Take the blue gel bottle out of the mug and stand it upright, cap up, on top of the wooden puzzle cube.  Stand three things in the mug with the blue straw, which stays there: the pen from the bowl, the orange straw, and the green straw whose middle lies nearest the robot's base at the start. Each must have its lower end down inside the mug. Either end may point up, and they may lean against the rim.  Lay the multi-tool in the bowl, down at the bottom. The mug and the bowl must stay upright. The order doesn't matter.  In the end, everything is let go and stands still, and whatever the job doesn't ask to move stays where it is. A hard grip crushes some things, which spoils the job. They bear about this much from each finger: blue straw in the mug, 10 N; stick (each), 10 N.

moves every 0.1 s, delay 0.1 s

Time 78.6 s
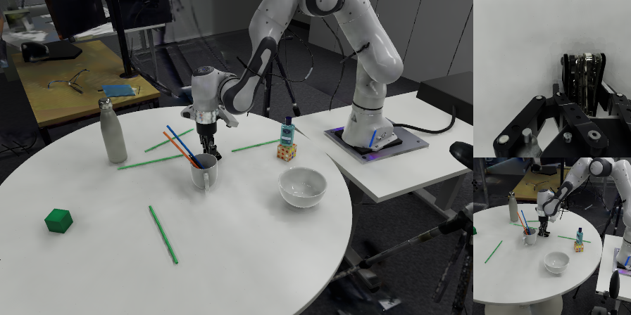C535 R476697521500600500538500408044e564559549

R502500501
R502500501
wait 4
R501495499
R501490499
R504473497
R506455494
R518442484
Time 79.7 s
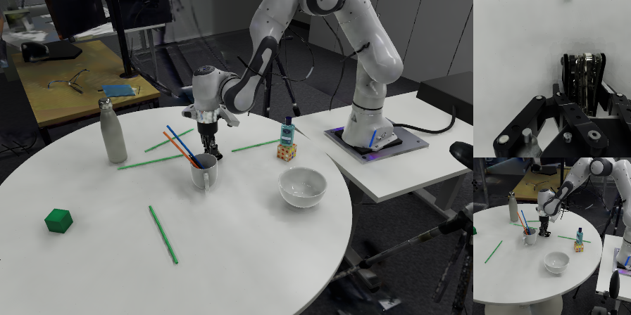C535 R477695521500600500539500408044e566556549

R531434473499501499490
R541442467
R545452466499503499490
R545461468499503499490
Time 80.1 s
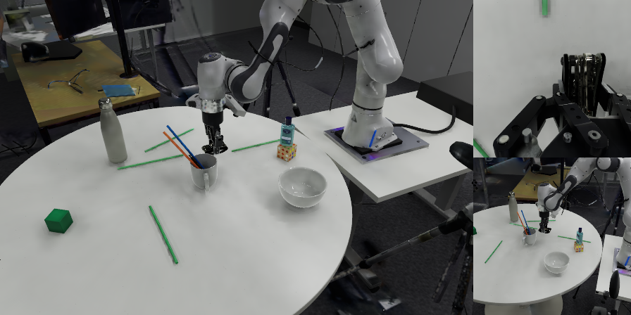C535 R485681514500600501539501408044e575548547

R544468468499503499490
R542471468498503499490
R540472467498503500490
R539473466498503500490
